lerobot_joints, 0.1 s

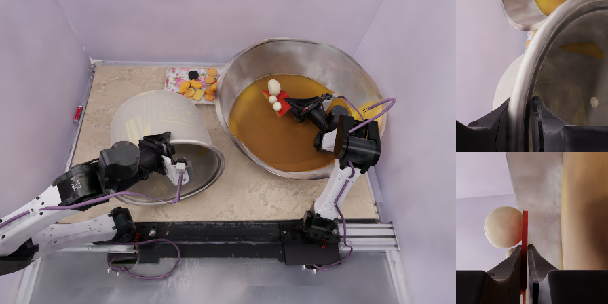R joints -13 116 45 72 -52 96, 449 -253 150, 79 61 -2, -8 8 -99, 5. L joints -63 40 56 -38 -20 57, 186 133 323, 70 -62 -36, -53 -11 -84, 19. Camera -172 10 965, 45 -4 -89, -1 -100 4
{"right_j1.pos": -13.3, "right_j2.pos": 116.5, "right_j3.pos": 44.5, "right_j4.pos": 71.6, "right_j5.pos": -51.6, "right_j6.pos": 95.8, "right_grip.pos": 6, "left_j1.pos": -62.5, "left_j2.pos": 39.7, "left_j3.pos": 56.5, "left_j4.pos": -38.4, "left_j5.pos": -19.9, "left_j6.pos": 56.6, "left_grip.pos": 21}

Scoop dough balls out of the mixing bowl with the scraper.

{"right_j1.pos": -14.6, "right_j2.pos": 119.5, "right_j3.pos": 48.7, "right_j4.pos": 74.2, "right_j5.pos": -51.8, "right_j6.pos": 95.0, "right_grip.pos": 0, "left_j1.pos": -62.7, "left_j2.pos": 39.2, "left_j3.pos": 55.8, "left_j4.pos": -37.8, "left_j5.pos": -20.7, "left_j6.pos": 56.6, "left_grip.pos": 0}
